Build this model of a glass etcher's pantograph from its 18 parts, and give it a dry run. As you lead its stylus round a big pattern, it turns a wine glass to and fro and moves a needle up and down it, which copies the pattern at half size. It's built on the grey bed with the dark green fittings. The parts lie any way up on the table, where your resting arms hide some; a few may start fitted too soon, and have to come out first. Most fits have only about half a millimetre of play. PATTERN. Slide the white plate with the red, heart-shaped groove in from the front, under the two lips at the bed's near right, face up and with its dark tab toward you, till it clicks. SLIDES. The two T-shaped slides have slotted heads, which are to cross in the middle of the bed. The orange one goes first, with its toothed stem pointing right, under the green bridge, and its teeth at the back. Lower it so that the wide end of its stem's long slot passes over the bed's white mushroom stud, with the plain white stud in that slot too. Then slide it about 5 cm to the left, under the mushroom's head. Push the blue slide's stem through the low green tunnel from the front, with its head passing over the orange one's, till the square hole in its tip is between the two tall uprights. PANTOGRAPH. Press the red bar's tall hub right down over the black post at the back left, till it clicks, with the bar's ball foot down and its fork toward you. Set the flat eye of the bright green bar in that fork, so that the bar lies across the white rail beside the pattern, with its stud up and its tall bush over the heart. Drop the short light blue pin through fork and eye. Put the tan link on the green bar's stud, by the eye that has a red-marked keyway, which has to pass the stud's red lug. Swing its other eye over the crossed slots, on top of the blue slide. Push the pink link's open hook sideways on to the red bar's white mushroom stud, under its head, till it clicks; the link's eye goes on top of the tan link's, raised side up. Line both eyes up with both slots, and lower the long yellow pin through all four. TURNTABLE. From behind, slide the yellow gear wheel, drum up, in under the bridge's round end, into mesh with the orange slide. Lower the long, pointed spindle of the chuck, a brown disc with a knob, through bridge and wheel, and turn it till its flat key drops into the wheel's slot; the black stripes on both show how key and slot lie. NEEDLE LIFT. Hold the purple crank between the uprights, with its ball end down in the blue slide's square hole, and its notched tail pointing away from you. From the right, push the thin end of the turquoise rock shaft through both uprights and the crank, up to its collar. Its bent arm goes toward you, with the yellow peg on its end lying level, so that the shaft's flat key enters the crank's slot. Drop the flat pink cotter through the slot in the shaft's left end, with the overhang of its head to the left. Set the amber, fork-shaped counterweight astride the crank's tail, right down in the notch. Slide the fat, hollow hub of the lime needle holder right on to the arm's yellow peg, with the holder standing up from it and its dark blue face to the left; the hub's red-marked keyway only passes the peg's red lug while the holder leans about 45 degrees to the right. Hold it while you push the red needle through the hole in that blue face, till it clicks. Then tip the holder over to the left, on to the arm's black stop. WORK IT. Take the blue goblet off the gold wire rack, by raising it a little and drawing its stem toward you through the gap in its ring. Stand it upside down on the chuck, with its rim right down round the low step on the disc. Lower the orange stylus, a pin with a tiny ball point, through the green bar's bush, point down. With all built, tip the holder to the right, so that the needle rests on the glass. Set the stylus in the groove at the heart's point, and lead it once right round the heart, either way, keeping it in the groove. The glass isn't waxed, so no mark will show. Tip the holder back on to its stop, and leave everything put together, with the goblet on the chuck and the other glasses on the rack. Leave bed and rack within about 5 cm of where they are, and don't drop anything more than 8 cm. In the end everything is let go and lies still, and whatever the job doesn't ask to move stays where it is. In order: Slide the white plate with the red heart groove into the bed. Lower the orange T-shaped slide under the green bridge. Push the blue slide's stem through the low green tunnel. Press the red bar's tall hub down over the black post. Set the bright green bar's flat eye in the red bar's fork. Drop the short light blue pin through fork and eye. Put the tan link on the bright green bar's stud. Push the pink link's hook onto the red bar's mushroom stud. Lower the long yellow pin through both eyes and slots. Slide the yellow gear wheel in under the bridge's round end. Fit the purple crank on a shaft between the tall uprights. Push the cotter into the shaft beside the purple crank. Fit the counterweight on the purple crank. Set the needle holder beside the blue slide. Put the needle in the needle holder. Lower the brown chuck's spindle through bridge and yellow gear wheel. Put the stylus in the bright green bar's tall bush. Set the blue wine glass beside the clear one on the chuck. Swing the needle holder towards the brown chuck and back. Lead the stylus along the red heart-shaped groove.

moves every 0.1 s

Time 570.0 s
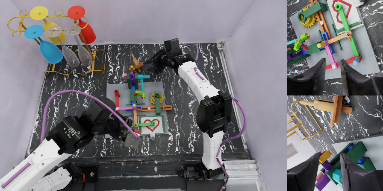C568 R505679367448572546549569447036 L483657283565575512469540414026

R504514509494514505500
R504514508495513505500
R504516506495512504500
R503512505496509503500
